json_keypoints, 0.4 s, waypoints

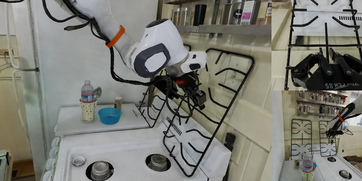R 751 -99 248, 59 -11 -80, 21 98 1, 26. Camera 228 -526 504, 47 82 -33, 88 -47 7
{"arm": {"points": [680.5, -86.0, 343.5, 746.8, -121.9, 247.4, 756.2, -77.1, 248.0]}}

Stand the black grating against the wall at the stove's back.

{"arm": {"points": [668.8, -83.9, 358.3, 730.0, -139.5, 261.2, 747.6, -55.4, 262.2]}}
